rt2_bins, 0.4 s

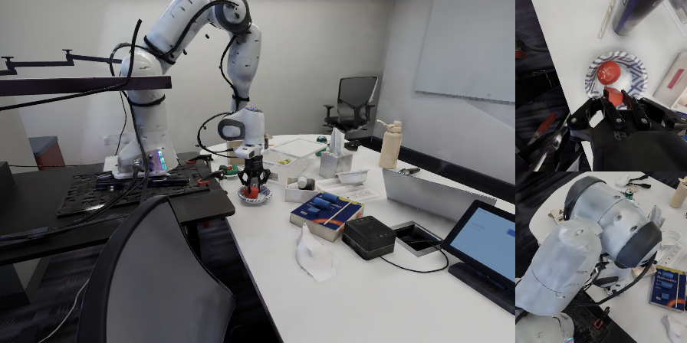R 363 -47 53, 0 1 -100, 97 -24 0, 38. Camera -42 -1002 580, 37 84 -39, 92 -40 0

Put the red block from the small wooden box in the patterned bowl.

0 128 128 127 128 128 128 113
